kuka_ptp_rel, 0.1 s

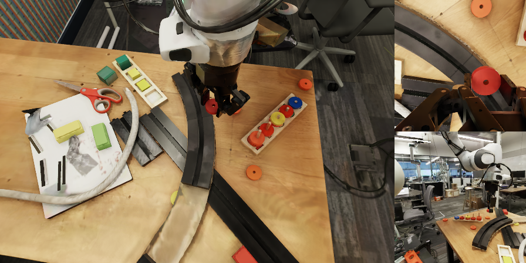R joints 53 18 -55 -127 20 134 29, 536 -12 125, -3 1 -100, 71 70 -2, 36. Camera 805 -63 535, -45 3 -89, 5 100 0

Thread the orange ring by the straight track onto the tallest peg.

PTP_REL {A1 0.89, A2 0.04, A3 0.00, A4 0.02, A5 0.03, A6 0.06, A7 0.93}
GRIP(0.0)
